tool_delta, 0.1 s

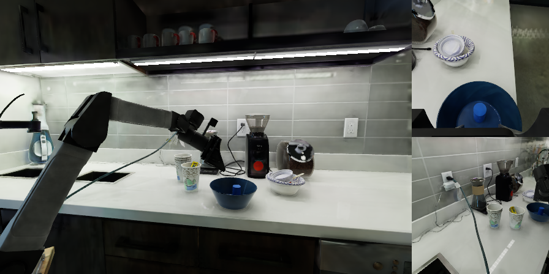R 56 178 604, 87 49 0, 2 -4 -100, 48. Camera 315, 0 11 99, 100 1 0

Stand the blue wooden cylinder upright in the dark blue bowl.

R511502488500502503499
